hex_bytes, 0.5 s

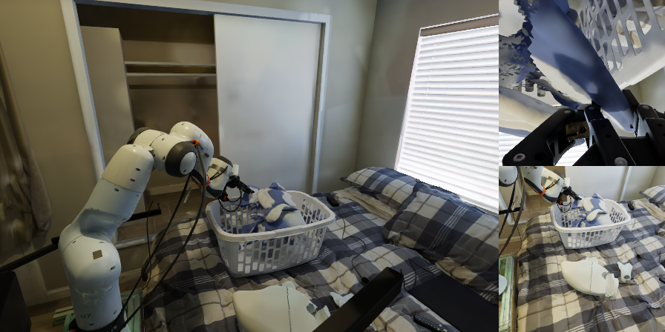R 7 550 1247, 69 61 39, -47 -3 88, 24. Camera 920, 0 31 95, 100 0 0

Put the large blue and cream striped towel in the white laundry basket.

81180680780080280AFFD
